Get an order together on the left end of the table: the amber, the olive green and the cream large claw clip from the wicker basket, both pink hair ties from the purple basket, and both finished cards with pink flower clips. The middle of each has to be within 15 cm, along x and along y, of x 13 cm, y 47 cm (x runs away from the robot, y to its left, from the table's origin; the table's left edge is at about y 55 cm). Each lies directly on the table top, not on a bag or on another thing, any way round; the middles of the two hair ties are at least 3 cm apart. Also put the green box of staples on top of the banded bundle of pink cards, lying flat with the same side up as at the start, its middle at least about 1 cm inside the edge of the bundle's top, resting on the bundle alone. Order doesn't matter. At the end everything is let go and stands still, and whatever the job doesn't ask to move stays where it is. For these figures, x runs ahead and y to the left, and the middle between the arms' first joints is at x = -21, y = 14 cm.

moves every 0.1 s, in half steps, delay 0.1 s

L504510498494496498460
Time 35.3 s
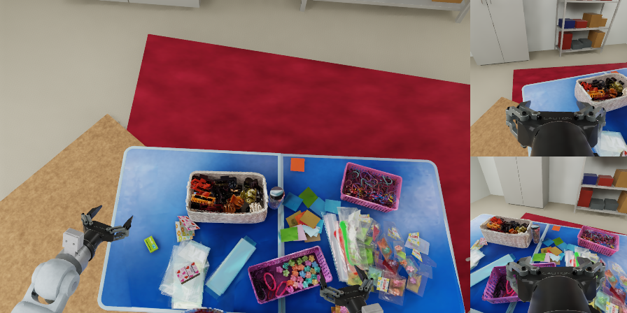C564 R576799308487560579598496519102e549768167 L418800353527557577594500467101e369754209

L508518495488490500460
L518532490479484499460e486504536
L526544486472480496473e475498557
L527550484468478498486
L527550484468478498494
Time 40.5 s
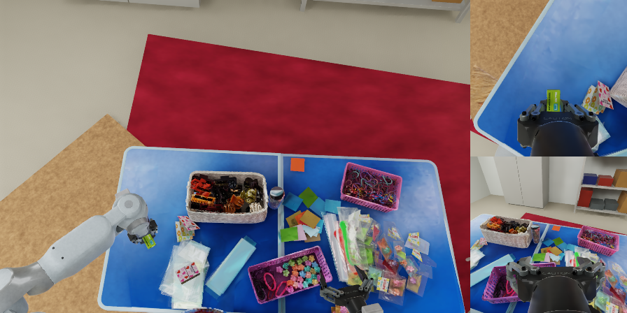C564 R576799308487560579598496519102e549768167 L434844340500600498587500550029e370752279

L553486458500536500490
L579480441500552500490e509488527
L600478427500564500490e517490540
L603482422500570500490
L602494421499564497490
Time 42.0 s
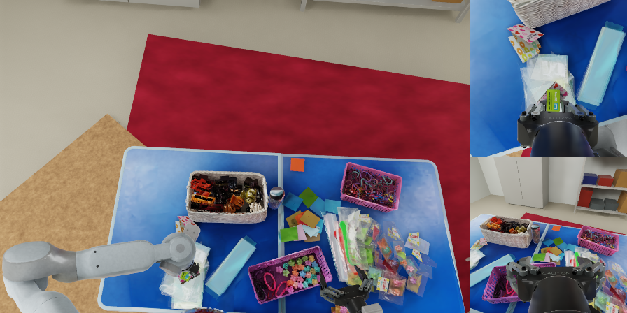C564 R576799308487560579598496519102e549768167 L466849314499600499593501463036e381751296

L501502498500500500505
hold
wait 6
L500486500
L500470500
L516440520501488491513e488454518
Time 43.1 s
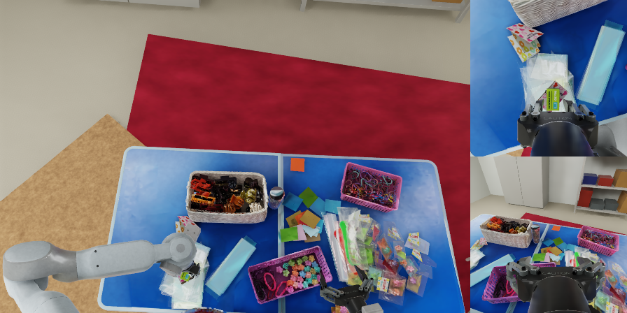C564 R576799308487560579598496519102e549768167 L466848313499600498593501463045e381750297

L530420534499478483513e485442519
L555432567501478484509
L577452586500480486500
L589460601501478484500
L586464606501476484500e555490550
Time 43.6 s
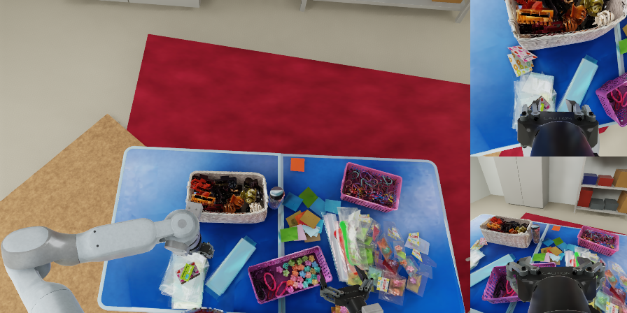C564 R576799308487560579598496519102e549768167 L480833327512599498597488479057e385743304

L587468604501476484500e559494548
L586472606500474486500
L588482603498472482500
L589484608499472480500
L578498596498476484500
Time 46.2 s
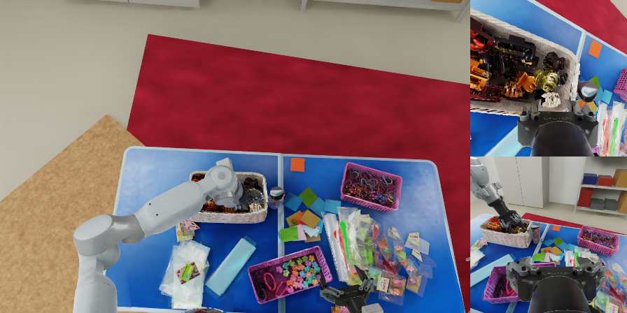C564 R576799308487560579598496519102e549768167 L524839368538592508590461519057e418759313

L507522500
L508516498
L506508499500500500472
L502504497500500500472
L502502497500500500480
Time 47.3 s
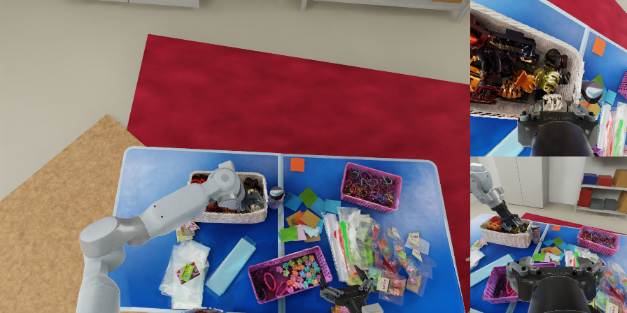C564 R576799308487560579598496519102e549768167 L525842367538592507590462520042e420761313

L491410511
L493412510
L496426507
L497450505e496496502
L498466506e498500499
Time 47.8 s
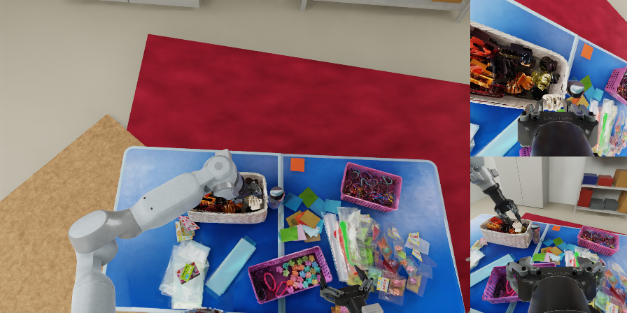C564 R576799308487560579598496519102e549768167 L522825369538592507590462520042e417756315

L502486501
L503494499
L501494503
L501494503
L501494503
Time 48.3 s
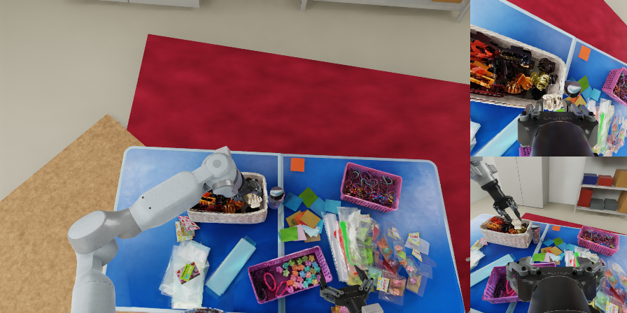C564 R576799308487560579598496519102e549768167 L522822369538592507590462520042e416756315

hold
hold
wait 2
L485500497
L468500494
L431500486500494500490
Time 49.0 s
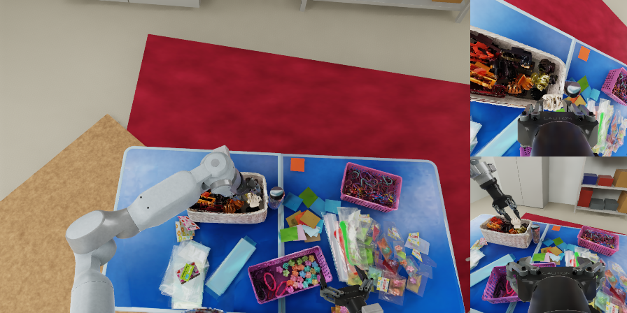C564 R576799308487560579598496519102e549768167 L520821369538592507590461520042e413755314

L404500478500492500490
L380498475500490500490
L377496472500490500490
L373496472500490500490e400500426
L374496470500490500490e406498420
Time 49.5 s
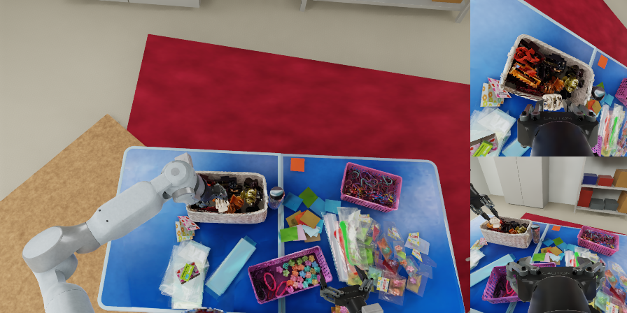C564 R576799308487560579598496519102e549768167 L492821364537592510588462527042e391754302

L373498472500490500490
L374496473501490498490
L373504472500490500490
L373512472500490500490
L373524475500490500490e441466411
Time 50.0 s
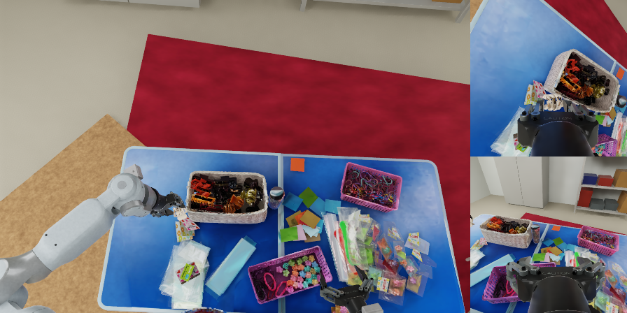C564 R576799308487560579598496519102e549768167 L458821358536592514585461535042e369747281

L372534474499488502490e450466415
L375542476500488500490
L371546478502490501490
L377556477499490502490
L385562478498490503490
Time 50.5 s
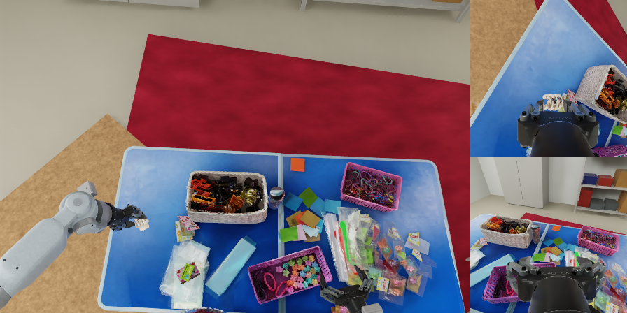C564 R576799308487560579598496519102e549768167 L427830352536592518581460542042e357736263

L420572484498488503490
L453578488499488502490
L484566492498494499490
L492554495
L498536499
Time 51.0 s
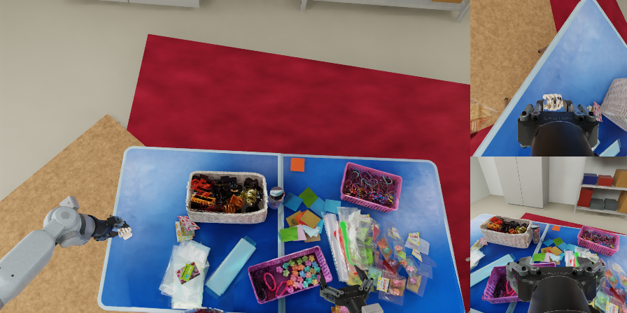C564 R576799308487560579598496519102e549768167 L413846350534592520578461548042e355735259

L499530494
L498516496499498502517
L498510496499498502517
L499504497500500500513
L501504496
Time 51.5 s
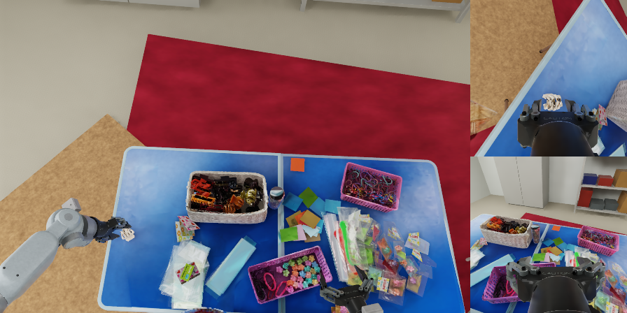C564 R576799308487560579598496519102e549768167 L413850350533592520578461549056e356738260

L499506494
L498506496
hold
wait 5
L495486497
L490472493
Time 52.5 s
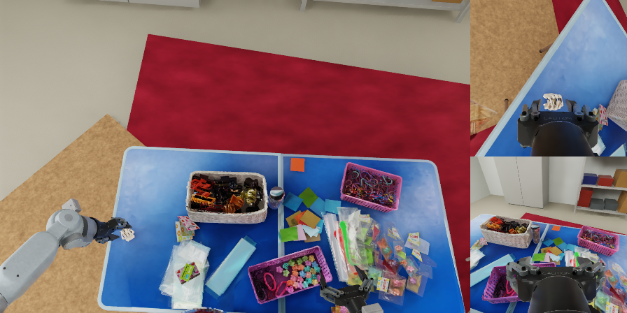C564 R576799308487560579598496519102e549768167 L412850349533592520578461549057e356738260

L506444499504512505513
L527422506508526510513
L576424523511530509509
L609440530511526509500
L635450531510528507500
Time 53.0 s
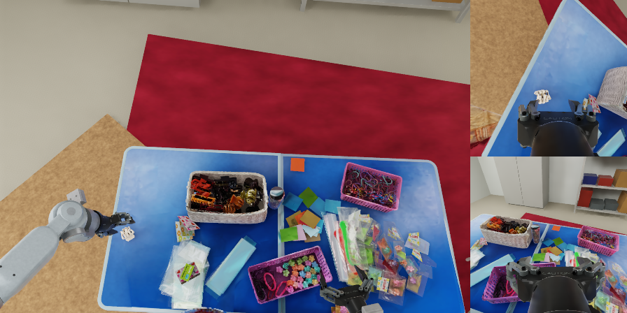C564 R576799308487560579598496519102e549768167 L419837350529594518588466534069e356735262

L630450535512530508500
L627458532511532509500
L629464529511534509500
L631474530511534509500
L630480532510532511500e574526596
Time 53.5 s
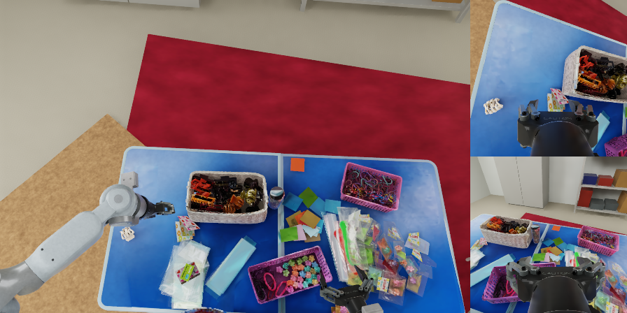C564 R576799308487560579598496519102e549768167 L452827358526595519596473505069e369749279

L627490532510530511500e579512599
L623496535511530512500
L622502532508532513500
L626498534510532511500
L622498536510526511500e598460592
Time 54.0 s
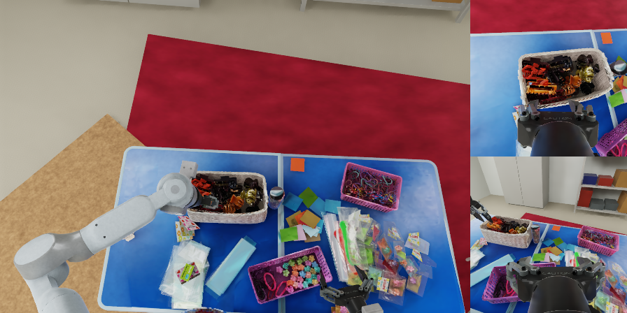C564 R576799308487560579598496519102e549768167 L486825366522595521595483474069e391754302

L619502534508524510500e601442590
L605508533507524512500
L591516533508524513500
L556530527508522510500e570436546
L522540521508520510500e547446531
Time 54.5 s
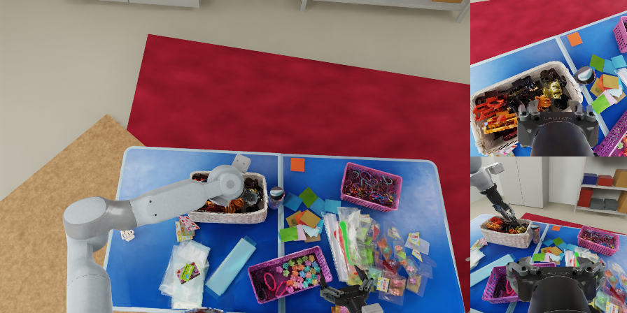C564 R576799308487560579598496519102e549768167 L515827373520595522587494451069e415742321

L497536519505508508500
L501524510
L501510510e507482507
L501504503e505480508
L499496504
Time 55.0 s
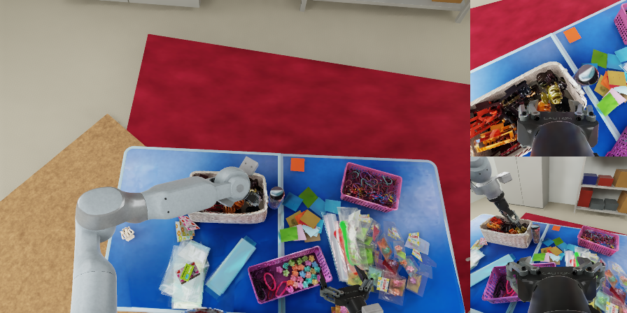C564 R576799308487560579598496519102e549768167 L516834375517596523584498446069e422736325

hold
hold
L502508504
L503518507
L503530509e522486507
L505536510e527480510
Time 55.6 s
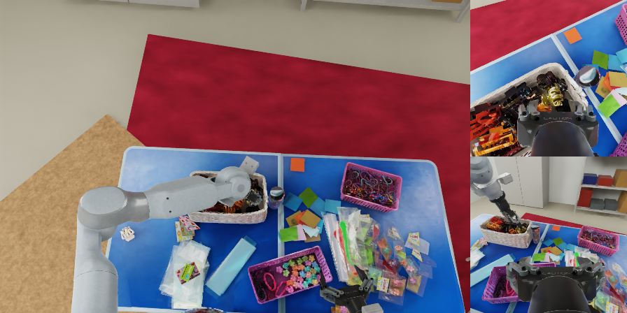C564 R576799308487560579598496519102e549768167 L517837376518596523584498446069e423735325

L501528513
L501524510
L502520508
L501516506e517482506
L499508504500500500472e513476506
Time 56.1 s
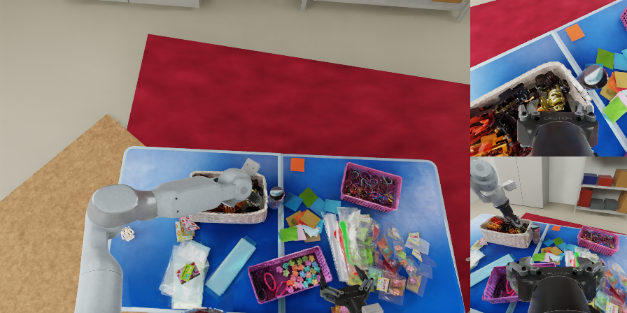C564 R576799308487560579598496519102e549768167 L518843378518596523584498446069e428734326

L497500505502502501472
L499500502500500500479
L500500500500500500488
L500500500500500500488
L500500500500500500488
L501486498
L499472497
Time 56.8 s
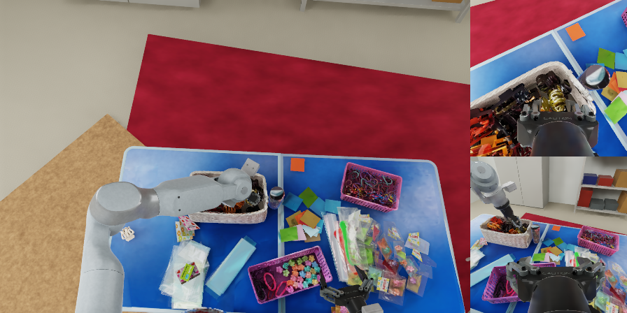C564 R576799308487560579598496519102e549768167 L518843378517596524584498446054e429730327

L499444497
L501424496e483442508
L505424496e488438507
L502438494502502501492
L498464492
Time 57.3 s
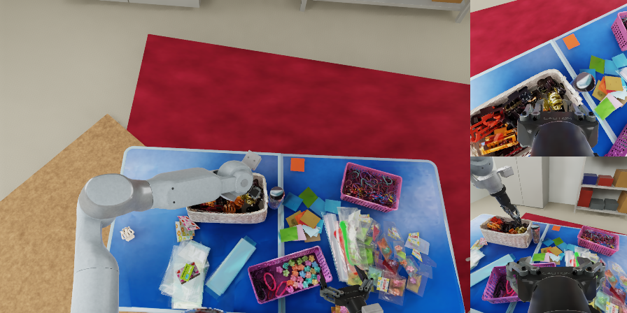C564 R576799308487560579598496519102e549768167 L518829378517596524584498446043e427721329

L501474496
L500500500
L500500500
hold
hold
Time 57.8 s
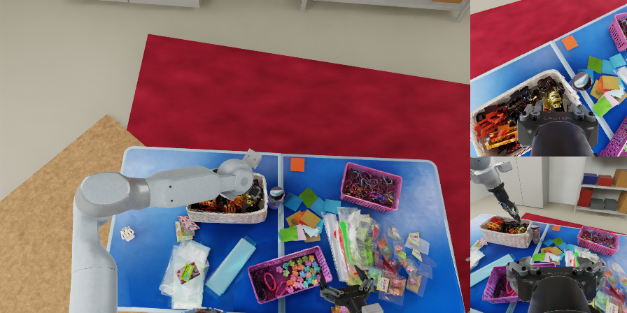C564 R576799308487560579598496519102e549768167 L518825377517596524584499445042e426718329

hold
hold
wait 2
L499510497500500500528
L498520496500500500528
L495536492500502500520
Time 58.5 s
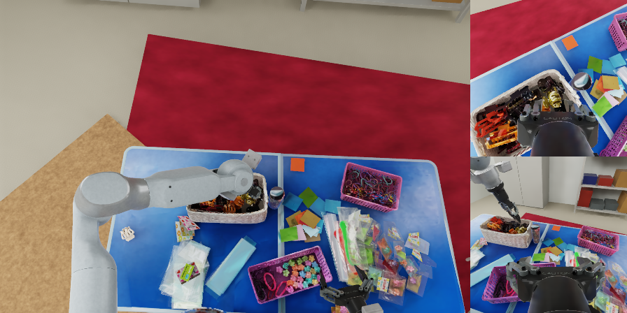C564 R576799308487560579598496519102e549768167 L518826377517596524584499445057e426719329

L492546490500502500506e507504500
L494538491e511494502
L495522497
L499508502
L497504501
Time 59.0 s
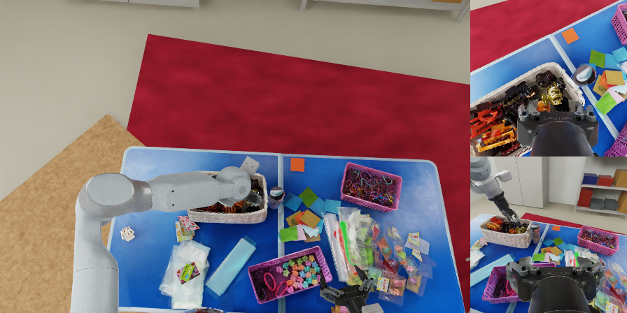C564 R576799308487560579598496519102e549768167 L517833375518596523583498445069e427720329

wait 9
L502512504500502500500
L504522505500504500500
L502534508
L504538512
L503534509
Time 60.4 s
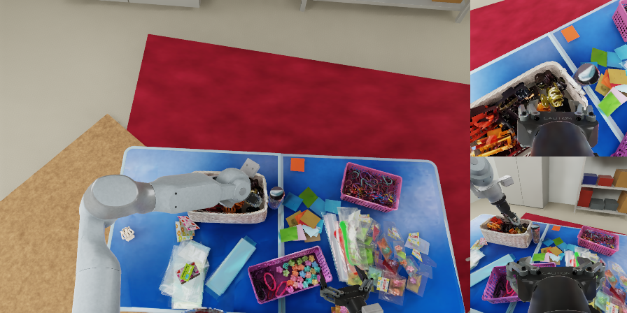C564 R576799308487560579598496519102e549768167 L518839376518596523582498443070e429722329

L503524509
L503518509e518498502
L502514508e518494502
L500506507500500500471
L500498507500500500471
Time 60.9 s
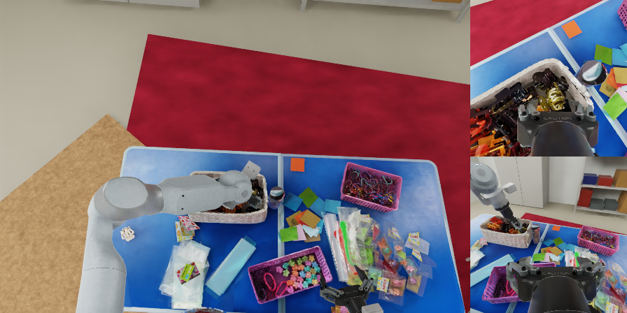C564 R576799308487560579598496519102e549768167 L518845377518596523582498443066e433725329

L499498504500500500479
L502498501500500500486
L502498501500500500486
L502498501500500500486
L500484500
L500470500
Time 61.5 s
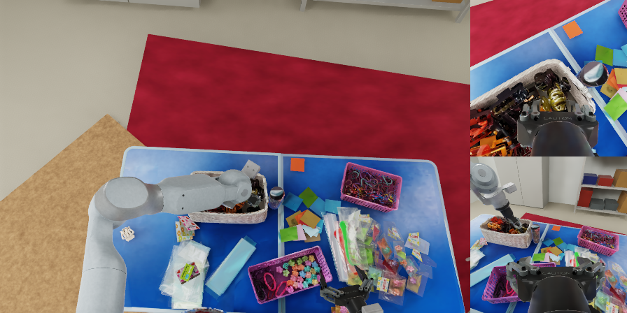C564 R576799308487560579598496519102e549768167 L518844377518596523582498443056e433724329

L499444497
L500424493
L504426493
L504438491
L501462491
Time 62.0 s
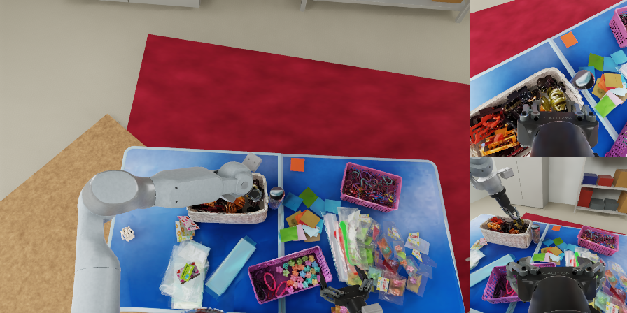C564 R576799308487560579598496519102e549768167 L518830377518596523582498443056e429716329

L501474498
L499490497
L500494500e503486499
Le504488501
hold
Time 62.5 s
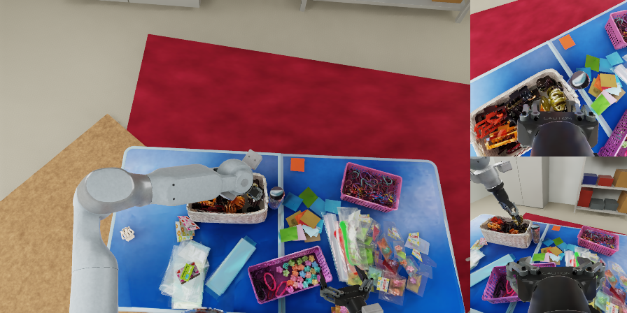C564 R576799308487560579598496519102e549768167 L518825376518596523582498443056e428712329

hold
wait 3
L487498494500498500490
L474498488500494500490
L441500473500488500490
L416500457500486500490
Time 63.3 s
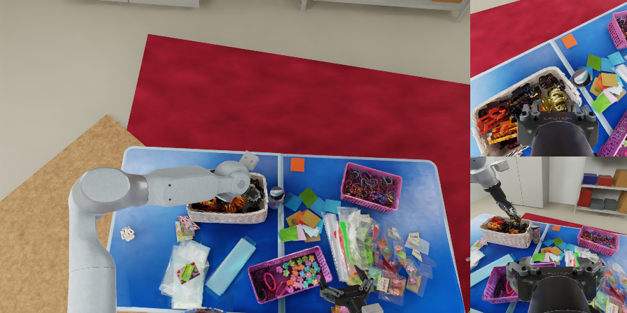C564 R576799308487560579598496519102e549768167 L514825374518595524584498446056e424710328

L396500444499484502490
L391500436499482502490
L389500432498480499490
L389500432498480499490
L388502434497480501490
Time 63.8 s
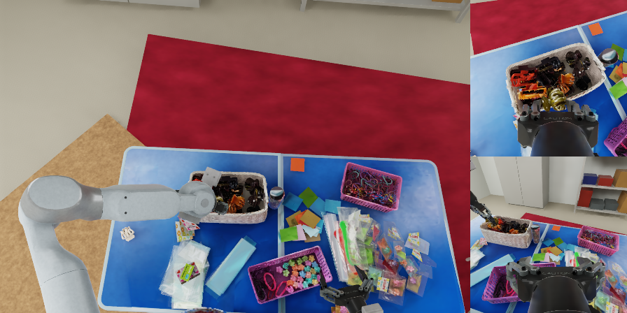C564 R576799308487560579598496519102e549768167 L487824362513595527593498462056e400708321

L389504435499480502490e395520434
L387508439500480500490e394530424
L394514436498480499490
L392520439498480499490
L391528436498480499490
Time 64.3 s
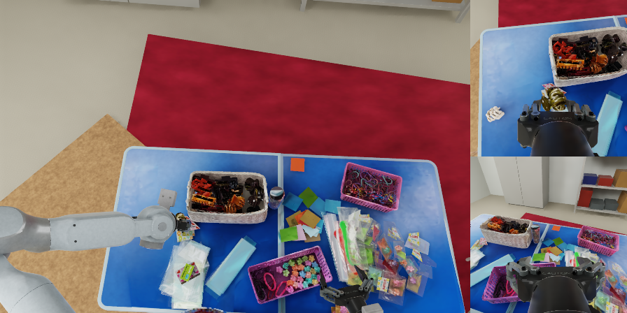C564 R576799308487560579598496519102e549768167 L457826348507595529598498481056e375711303

L390534438498478499490e425526399
L393536437497478501490e433526394
L392536442499480502490
L395534446500482500490
L400546445498480499490
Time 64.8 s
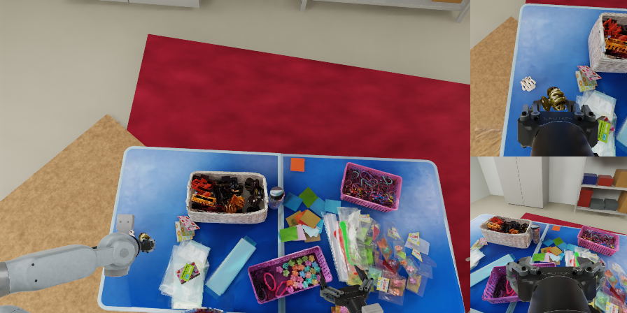C564 R576799308487560579598496519102e549768167 L429834333502595530600498500056e359714279

L408552450500480500490
L440560468499482502490
L468568484499482502490
L489556498500490500490e510528528
L491546496497494501490e508526517
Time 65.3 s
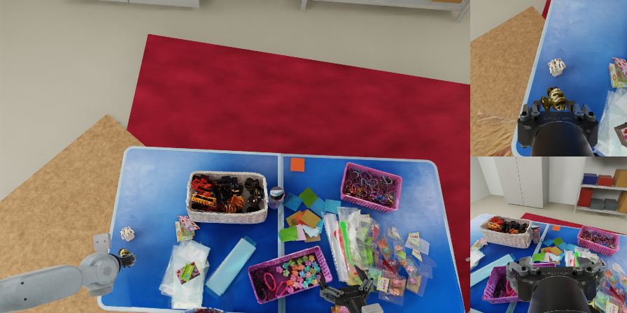C564 R576799308487560579598496519102e549768167 L414848325498596530599498516056e355716270

L497528505
L499520504
L497510501502500501517
L497504501502500501517
L497502498499500502514
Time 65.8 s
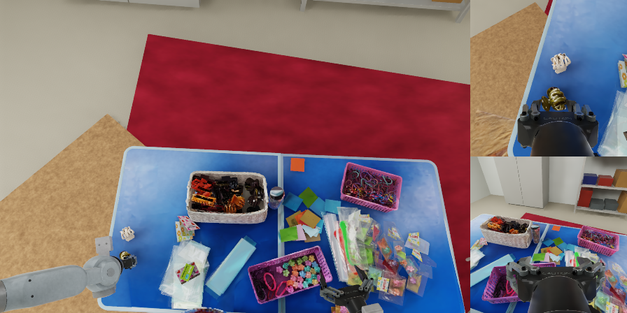C564 R576799308487560579598496519102e549768167 L413854325497595530598498518062e356720273

L499502497
hold
hold
hold
hold
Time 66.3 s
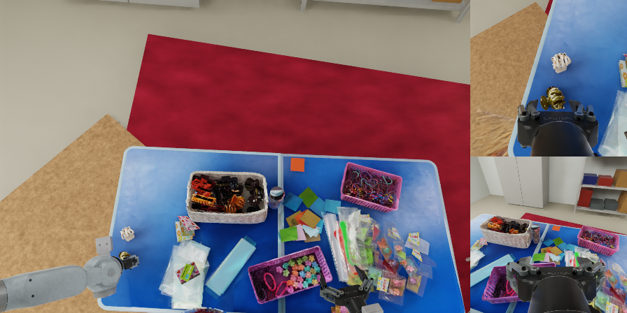C564 R576799308487560579598496519102e549768167 L413854325496596529598498518071e356720273

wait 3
L499486494
L499472490
L513440499495486492485
L524416506493472486485
L566420538495468485489
L599440553493470486500
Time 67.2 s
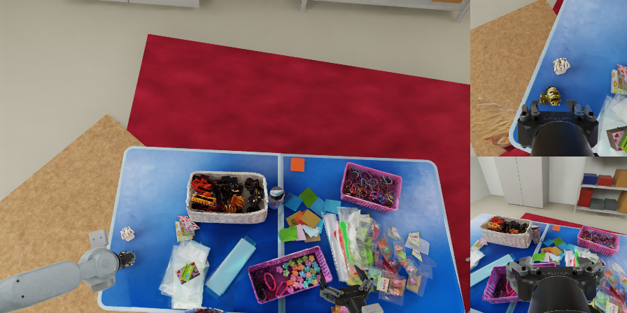C564 R576799308487560579598496519102e549768167 L416842324497597524595495532059e355717269

L617450569493474486500
L611458572493470488500e546540587
L611464572492468487500e550552580
L614466570492466483500
L611468575493466486500
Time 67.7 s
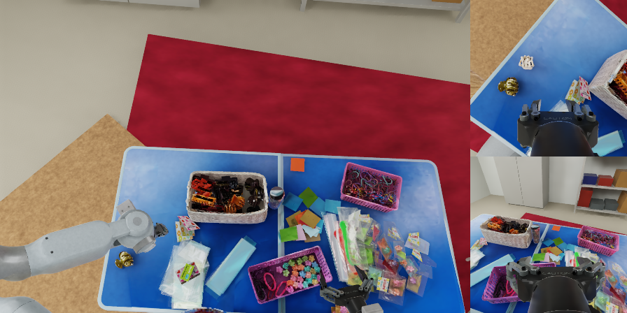C564 R576799308487560579598496519102e549768167 L445831339504599514580488558057e366725290

L610474569490466486500e570564565
L612478573491464485500e576588552
L613486571491462485500
L613490571491464485500
L613496569490464486500e601572539
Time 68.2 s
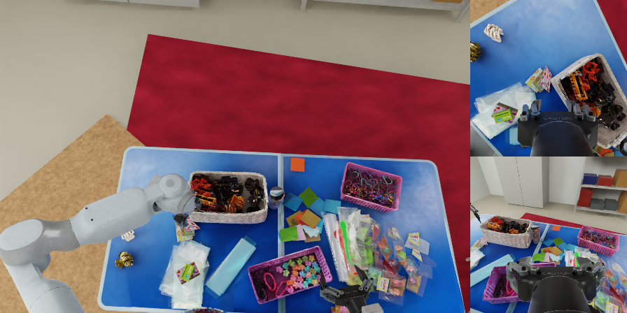C564 R576799308487560579598496519102e549768167 L475826356514599508557486581057e386740306

L610502569490466486500
L614504570490470486500
L596516562490466486500e607558515
L582528553490464486500e600570496
L547548526489470488500
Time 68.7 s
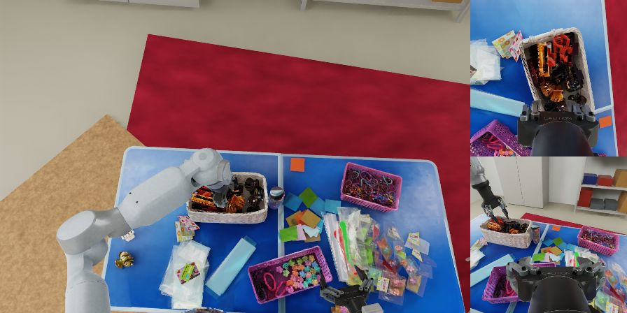C564 R576799308487560579598496519102e549768167 L503827372524597505529488595057e412755314

L519552515493478493500
L501544506495486497500e525546473
L504526501498494499500e526542474
L507508500
hold
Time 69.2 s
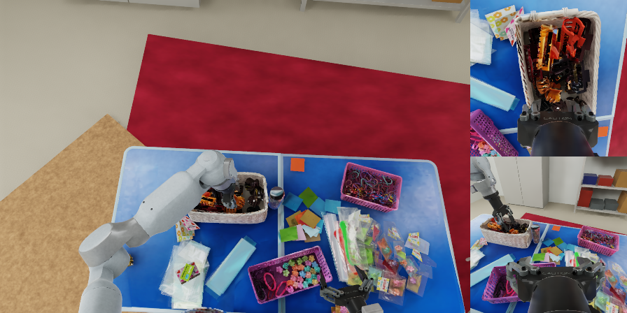C564 R576799308487560579598496519102e549768167 L508837374528596504516491598057e422766309

L498500503
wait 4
L503510502
L506520502
L510532499
L512538500e529524485
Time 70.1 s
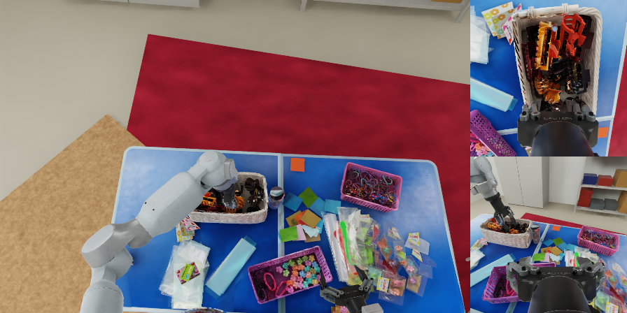C564 R576799308487560579598496519102e549768167 L509840375528596504515491598057e424768308

L510534499e527524484
L509526497
L505516503
L504516501
L504508501500500500471
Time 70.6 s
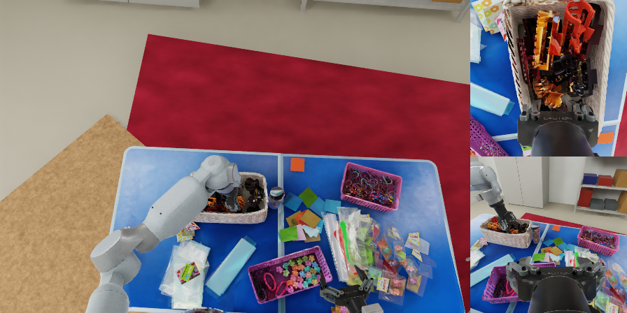C564 R576799308487560579598496519102e549768167 L511847375528596504515491598057e428771306

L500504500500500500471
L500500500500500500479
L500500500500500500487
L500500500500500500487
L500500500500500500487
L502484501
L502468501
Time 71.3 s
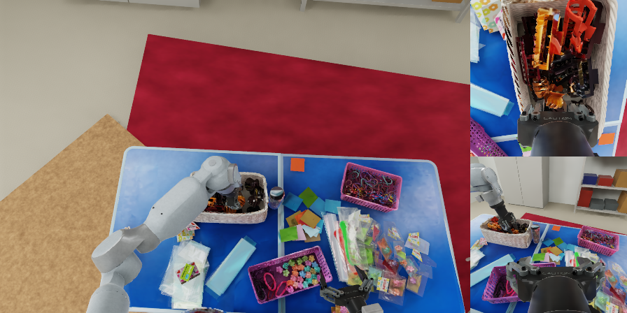C564 R576799308487560579598496519102e549768167 L511847375528596504515492598041e429771306

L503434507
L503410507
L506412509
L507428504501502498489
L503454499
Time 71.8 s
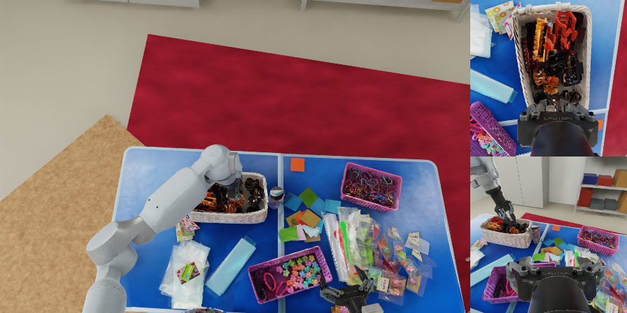C564 R576799308487560579598496519102e549768167 L512830376528596504515492598030e426766310

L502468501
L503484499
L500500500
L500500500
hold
